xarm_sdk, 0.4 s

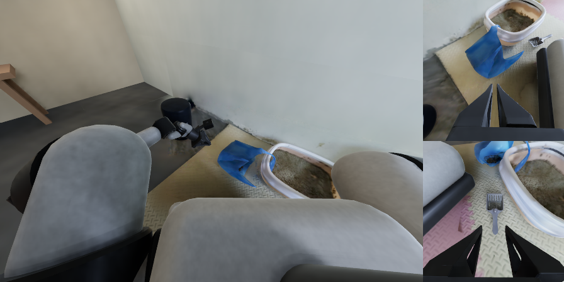R 96 -434 165, 64 41 -65, 55 -84 2, 44. L 480 68 301, 13 -69 -71, -98 -18 0, 9. Base. Camera 64 59 753, 69 -1 -72, 0 -100 1
right.set_servo_cartesian([96.2, -433.6, 165.4, 178.5, -49.4, 34.5])
right.set_gripper_position(413)
left.set_servo_cartesian([479.7, 67.7, 301.3, -179.7, -45.0, -79.7])
left.set_gripper_position(82)
base.move(0.0, 0.0, 0.0)

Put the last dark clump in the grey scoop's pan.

right.set_servo_cartesian([93.1, -438.2, 189.6, 177.9, -49.2, 35.0])
right.set_gripper_position(425)
left.set_servo_cartesian([479.7, 67.8, 301.4, -179.7, -44.9, -79.7])
left.set_gripper_position(76)
